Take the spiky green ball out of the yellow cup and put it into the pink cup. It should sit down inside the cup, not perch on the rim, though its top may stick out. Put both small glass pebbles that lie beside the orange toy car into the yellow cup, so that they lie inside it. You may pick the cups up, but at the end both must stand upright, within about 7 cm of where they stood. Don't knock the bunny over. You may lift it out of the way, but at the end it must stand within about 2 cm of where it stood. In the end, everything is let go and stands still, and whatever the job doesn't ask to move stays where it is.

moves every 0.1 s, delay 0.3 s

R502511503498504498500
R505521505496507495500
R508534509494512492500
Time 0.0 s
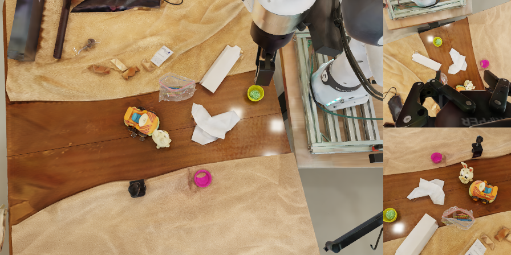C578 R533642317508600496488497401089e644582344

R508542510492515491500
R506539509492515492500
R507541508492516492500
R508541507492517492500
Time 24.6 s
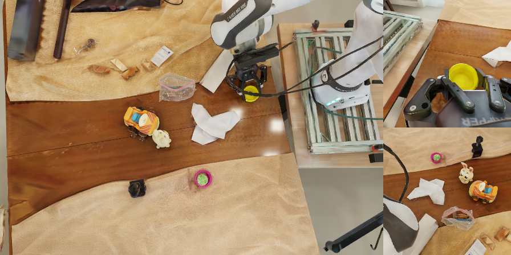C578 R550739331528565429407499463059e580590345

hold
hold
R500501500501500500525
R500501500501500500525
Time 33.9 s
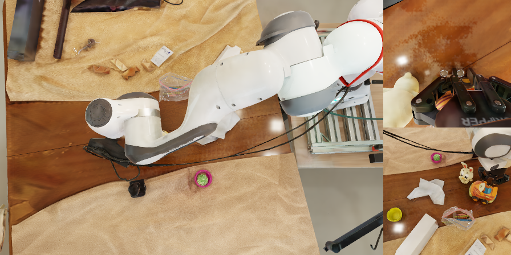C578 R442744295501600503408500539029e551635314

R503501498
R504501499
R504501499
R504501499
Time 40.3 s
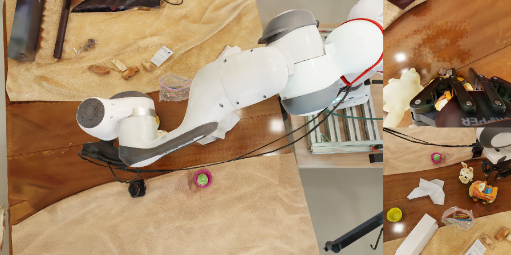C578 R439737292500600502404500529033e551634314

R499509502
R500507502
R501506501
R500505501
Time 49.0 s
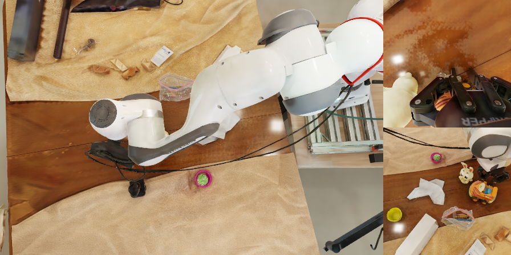C578 R441744293497600501405497530033e551633314

R494512502
R496512501
R498511501
R500510501
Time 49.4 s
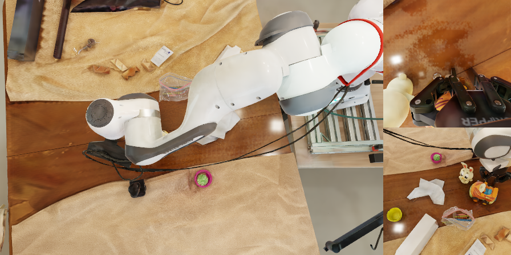C578 R438744293497600501405497530033e550636314

R501510501
R500500500500500500500
hold
hold
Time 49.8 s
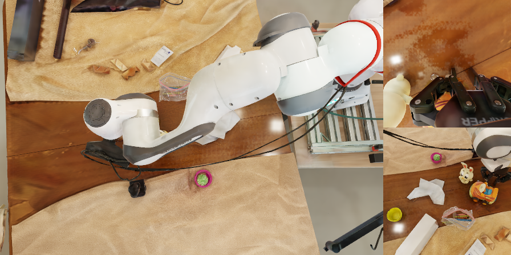C578 R437744293497600501405497530033e550637315

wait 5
R500492499
R500484499
R503471496501502499500
R508461495502505498500
R520456494504510495500
R529457493505514493500
R531467494505514493500
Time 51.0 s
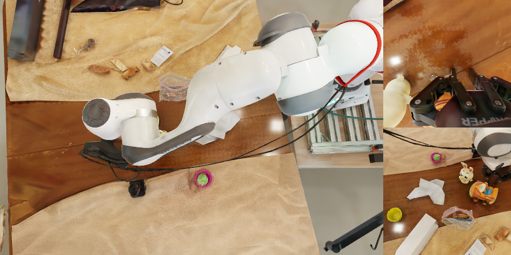C578 R436741292496600501405496531033e550636315

R528478497505512494500
R524487502504509495500
R522492505503507495500
R521493506503507495500
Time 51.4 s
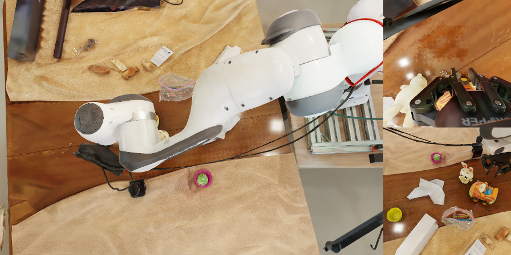C578 R440731288500600504409498542033e553632313

R521491505503506495500
R520490504503506496500
R517490503502504496500
R515491504502502497500
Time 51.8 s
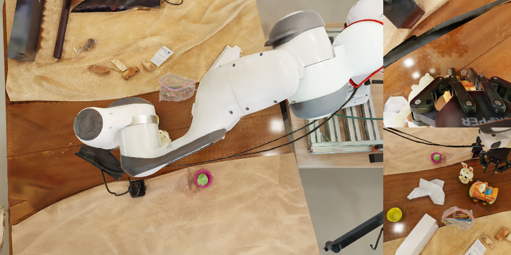C578 R444730288504600507413500549033e554631311

R513492505501501497500
R512493506
R511493506
R511493505
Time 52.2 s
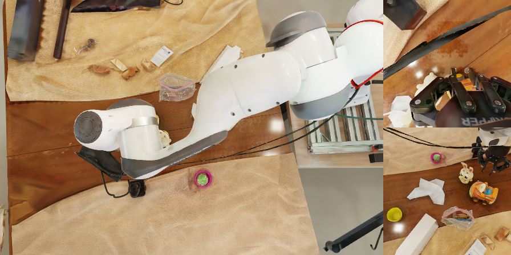C578 R446729287505600508415501552033e554630311

R510493505
R508495503
R505497501
R503500500
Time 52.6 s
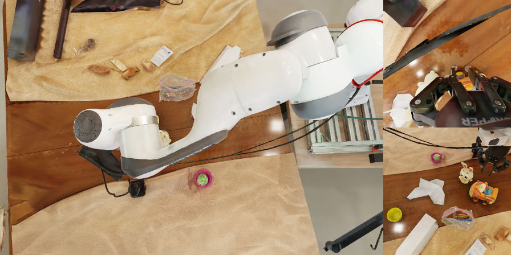C578 R447728288507599508415501553033e555629311

hold
R499502500
R497501500
R496501500
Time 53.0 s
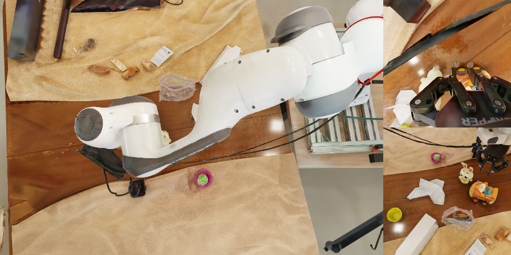C578 R449727288508599508415502553033e556627311

R496500500
R496501499
R497501499
R497501499
R497501499
R497501499
R497501499
R497501499
R497501499
R497501499
R498501499
R498501500
R499502500
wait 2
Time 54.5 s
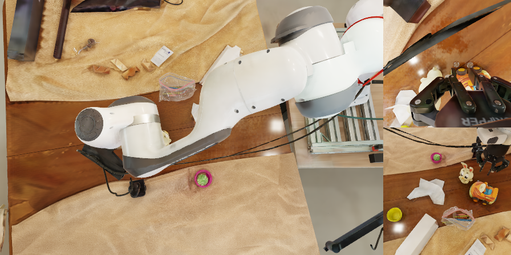C578 R449727288508599508415502553033e556627311

hold
hold
hold
hold
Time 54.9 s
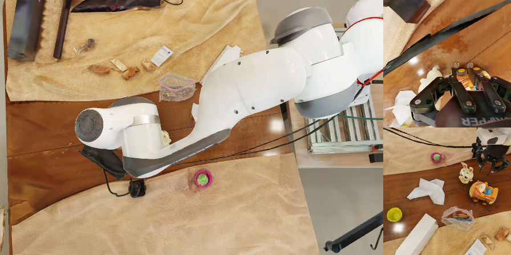C578 R449728288508599509415502553033e556627311

R498512500500505502500
R497524499499510504500
R499523499499510503500
R503528499499508501500
R505526498499505500500
R505521497498504500500
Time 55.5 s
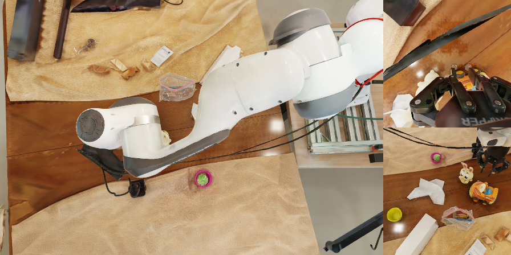C578 R447730289505599509417500555033e555629311

R506518498498504500500
R507516499498504500500
R508512499498504500500
R509511499498504500500
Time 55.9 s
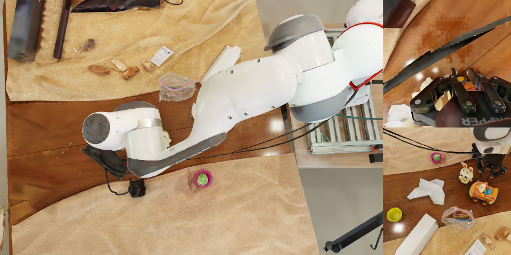C578 R446738289504599509418498557033e554632310

R509510499498504499500
R510508498498503499500
R510507498498503499500
R510507498498503499500
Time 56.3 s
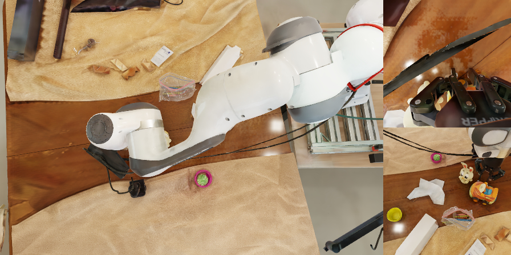C578 R447741290504599509418498558033e554633310

R511506497497503499500
R512506497497503499500
R512506497497503499500
R513506497498503499500
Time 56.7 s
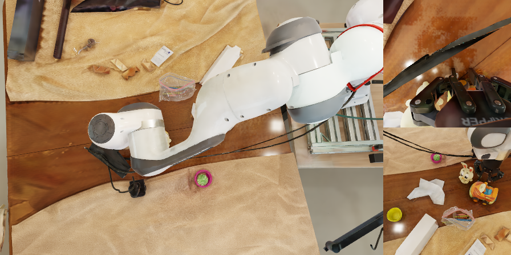C578 R447743291504599510419498558033e554633310

R513506497498503499500
R514506497498503499500
R514506498498503498500
R514506498498503498500
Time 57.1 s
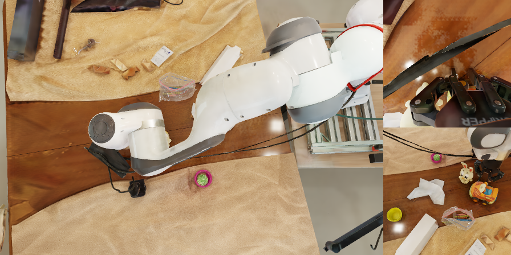C578 R447743291503600509419497558033e554633310

R514505498498503498500
R514505498498503498500
R512504500
R509501500
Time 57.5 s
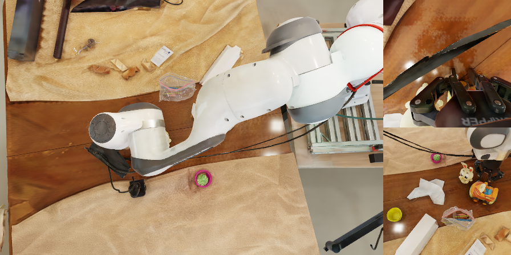C578 R447743290503600509419498558033e554633309

R506501500
R503501500
hold
hold
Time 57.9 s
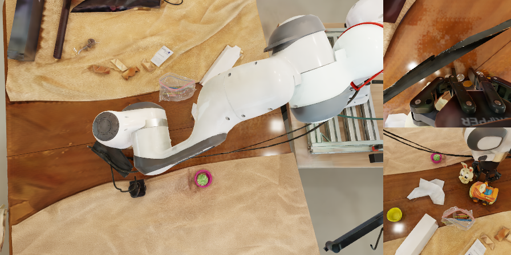C578 R450744290505600507420500560033e554631309

hold
R500500500
R501500501
R501500502
R502500502
R502500502
R502500502
R501500502
R501500502
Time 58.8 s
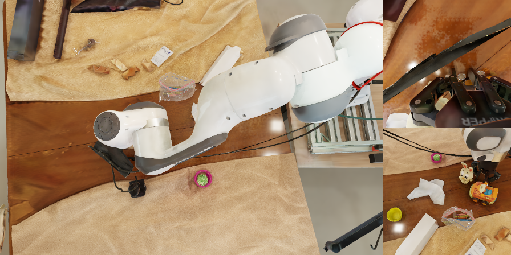C578 R450744290505600507420500560033e555631309

R501500502
R501500502
R501500502
hold
hold
R500498502
R500499502
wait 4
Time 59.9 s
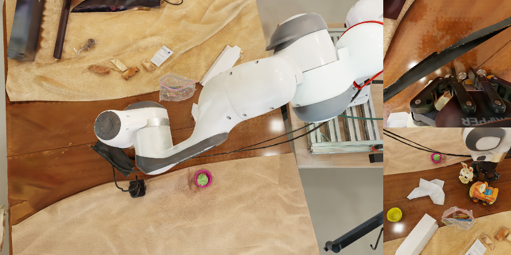C578 R451744291505600507421500561033e555630309

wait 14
R499499499500499500467
R499499499500499500467
R499499499500500500470
R500500498500500500481
R500500498500500500483
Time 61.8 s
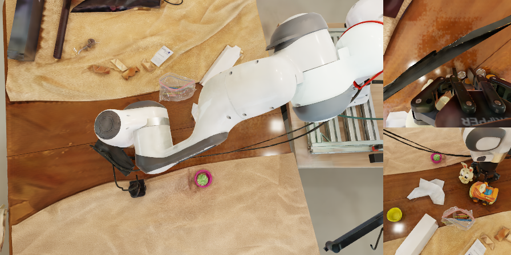C578 R451744291505600507420500560025e555630310

R500500498500500500483
R500500498500500500483
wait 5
R499499500
R498496499
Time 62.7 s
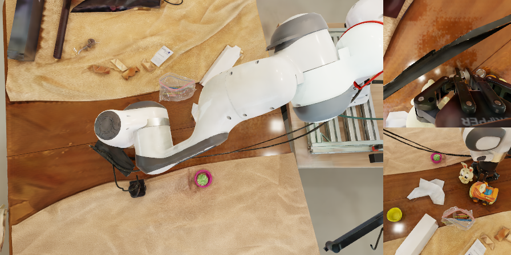C578 R451744291505600507420500560018e555630309

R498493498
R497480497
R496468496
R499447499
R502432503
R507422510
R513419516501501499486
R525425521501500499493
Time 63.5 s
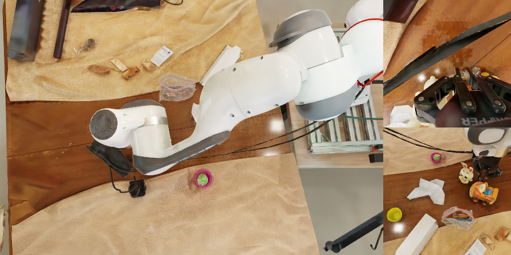C578 R450736290504600507419500559016e556626310

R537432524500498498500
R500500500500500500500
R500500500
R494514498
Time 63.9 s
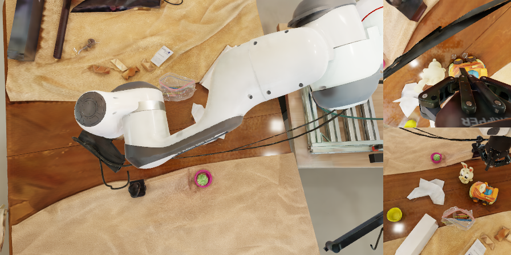C578 R451713293504600507419499559000e561616313

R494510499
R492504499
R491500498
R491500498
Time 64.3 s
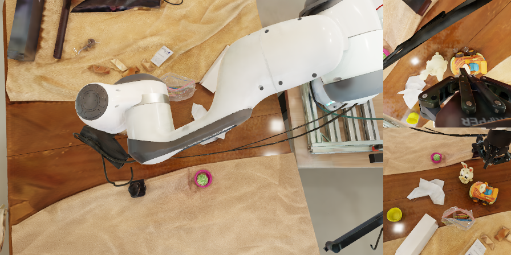C578 R454710294505600507419500559000e564612314

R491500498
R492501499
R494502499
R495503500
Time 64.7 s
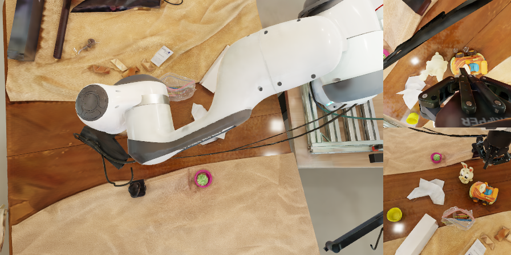C578 R453710294505600507419499559000e564612314

R497502500
hold
hold
hold
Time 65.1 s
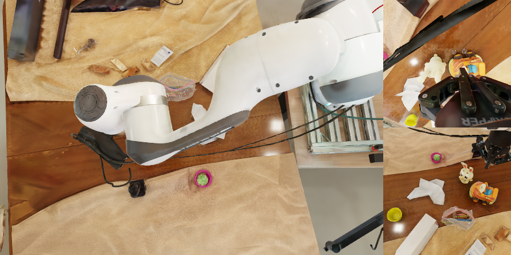C578 R452710294504600507419499559000e563613314

R502499499
R502499500
R502499500
R494503501499495500533
R487506501497491501533
R478517502495486502530
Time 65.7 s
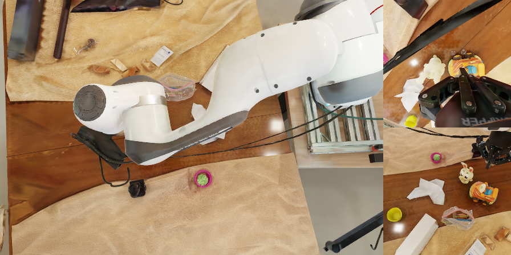C578 R451711294503600507419499559000e562614314

R474526502494484502520
R474530501495484502510
R481524500496488501500
R487521497497491501500
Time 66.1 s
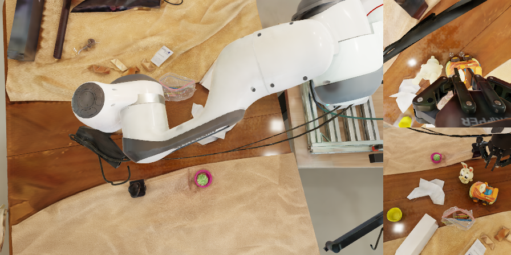C578 R448712294502600505415499553027e561616315

R492518495498494501500
R495516495498495500500
R496515496499496500500
R496513497499496500500
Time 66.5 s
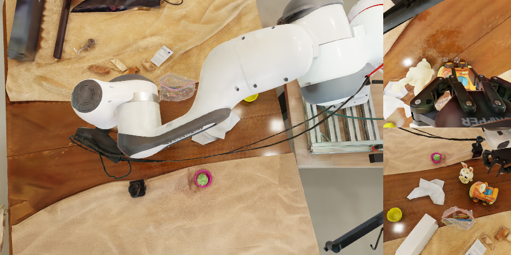C578 R443720296501600502411500545033e557621316

R496512498499496500500
R497511498498496500500
R497511498498497500500
R497511498498497501500
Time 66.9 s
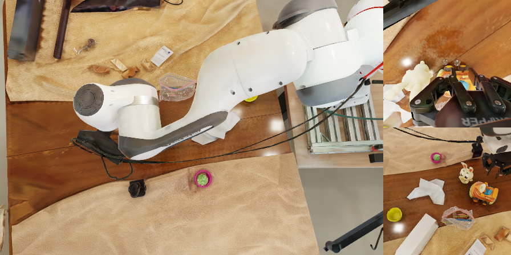C578 R443724295501600502410500544033e555623316

R497508497499497501500
R498505497499497500500
R499503497499497500500
R499501497499497500500
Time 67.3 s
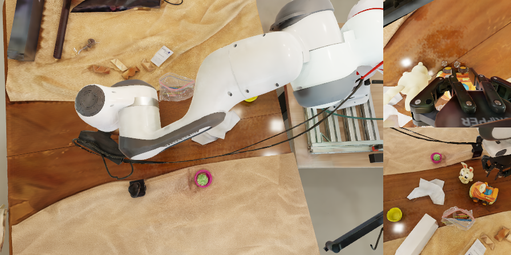C578 R442727295500600502410500544033e555625316

R499501498499497500500
R499501498499497500500
R499501498
hold
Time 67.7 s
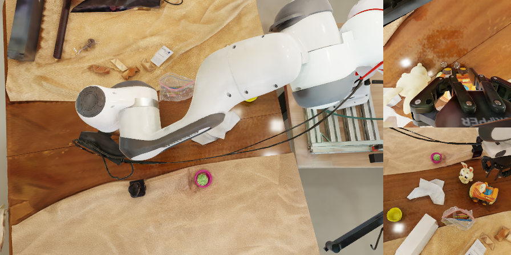C578 R442727295500600502410499543033e554625315

hold
hold
hold
hold
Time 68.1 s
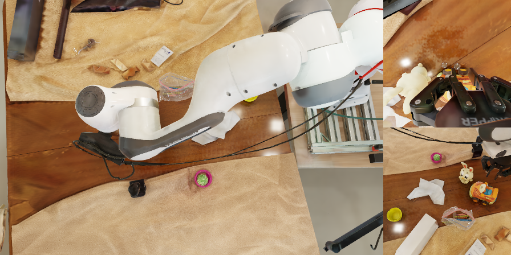C578 R442728294500600501409500541033e554625316

hold
R499510499500500501500
R497519498
R498520498500500502500
R499523499
R500521500
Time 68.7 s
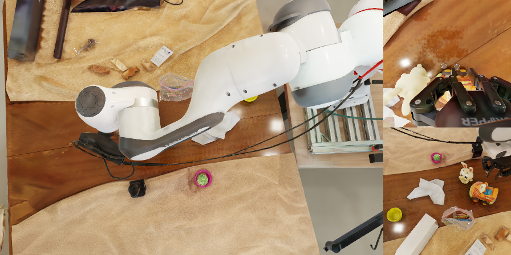C578 R441728294500600500409500541033e554626316

R502517501
R503514502
R504511503
R505509503
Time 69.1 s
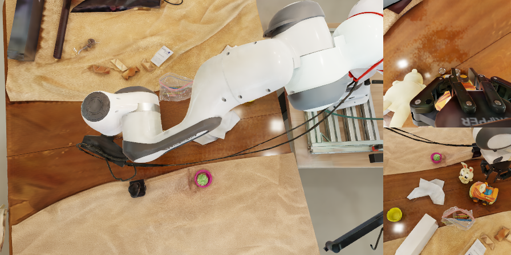C578 R440735294498600501409498541033e553629315

R506508503
R508507503
R509506503
R510505503
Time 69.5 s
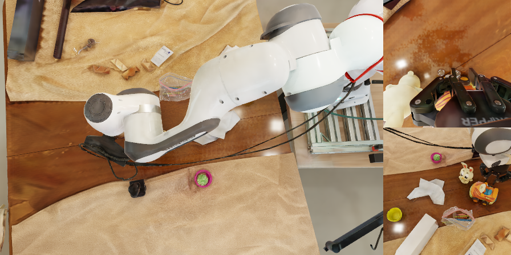C578 R440739295498600501409497541033e552631315

R510503502
R509502501
R509500500
R508499500
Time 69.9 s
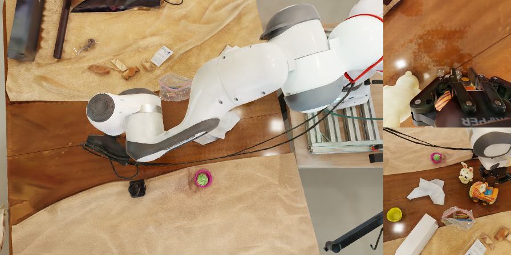C578 R441741295498600501409497541033e552631315

R508499500
R508498500
R508498501
R507496500
R506495500
